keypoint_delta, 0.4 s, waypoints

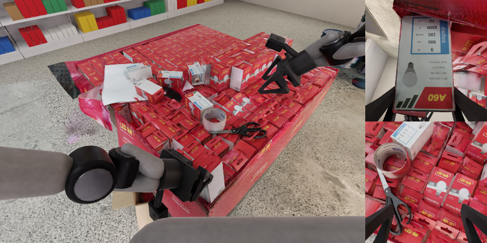R 249 327 469, -58 77 28, 42 -1 91, 77. L 35 392 206, 66 66 37, -67 28 69, 57. Base. Camera 500, -1 73 69, 100 1 0

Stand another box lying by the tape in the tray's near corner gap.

R500500500498500496502500504 L508506493493495509489511513 B500500500
